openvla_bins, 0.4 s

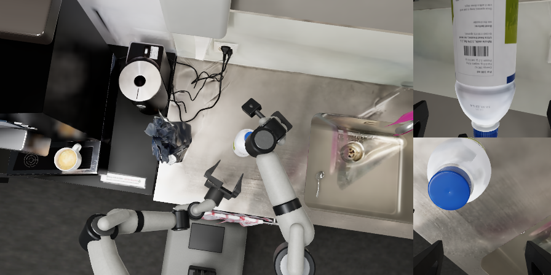R 186 -9 1014, -1 13 99, 74 -66 9, 61. L 83 114 1153, 50 -79 35, -86 -51 8, 90. Camera 1465, 0 -16 -99

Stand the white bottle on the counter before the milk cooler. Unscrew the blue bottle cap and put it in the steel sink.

116 126 126 127 130 118 175 128 127 127 128 128 128 255
